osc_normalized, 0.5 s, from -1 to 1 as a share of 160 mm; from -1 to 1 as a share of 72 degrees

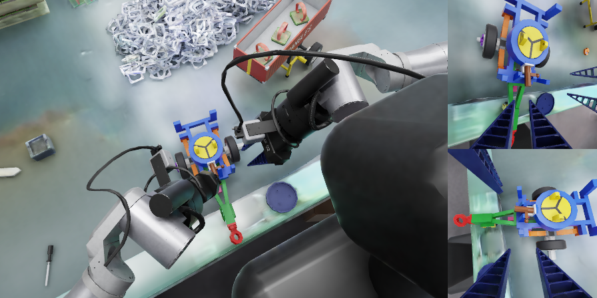R 305 -28 150, 8 61 -79, 98 -18 -3, 40. L 287 89 155, 32 -44 -84, 1 -89 46, 23. Camera 92 151 918, 31 -17 -94, -48 -88 0

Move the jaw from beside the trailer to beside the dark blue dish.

[0.083, -0.250, 0.057, -0.079, 0.080, -0.100, -0.21, -0.006, 0.463, 0.029, 0.144, -0.025, -0.119, 0.56]
